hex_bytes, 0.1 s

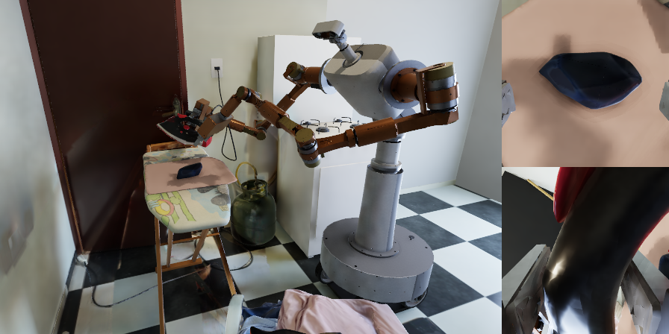R -287 293 1456, -20 2 -98, -41 91 11, 29. L -208 344 1261, -62 74 27, 39 -1 92, 68. Camera 507, 0 34 94, 100 0 0

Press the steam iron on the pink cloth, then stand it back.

8138537D47F67EF734FFF800800800800800800327
